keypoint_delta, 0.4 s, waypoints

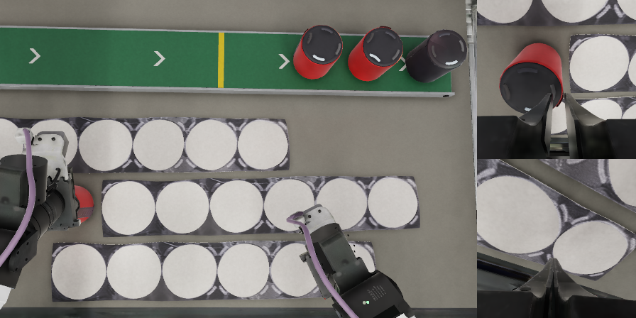R 201 823 -138, -6 99 15, 90 -1 44, 0. L -278 753 -5, 0 93 37, 100 0 1, 15. Camera 878, 3 99 10, 100 -3 0

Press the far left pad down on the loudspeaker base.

R499500502500500500500500500 L500499499495499502504499502
